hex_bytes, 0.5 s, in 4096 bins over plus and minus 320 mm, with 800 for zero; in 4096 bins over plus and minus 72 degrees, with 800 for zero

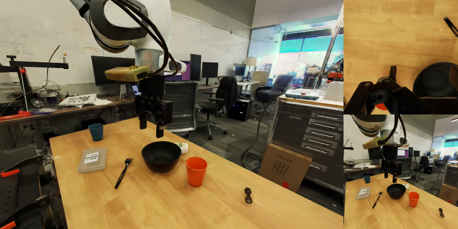R -59 181 376, -5 100 -7, -71 2 70, 72. Camera 407, 0 32 95, 100 -1 0

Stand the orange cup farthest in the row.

5CA7939B38967776E791D
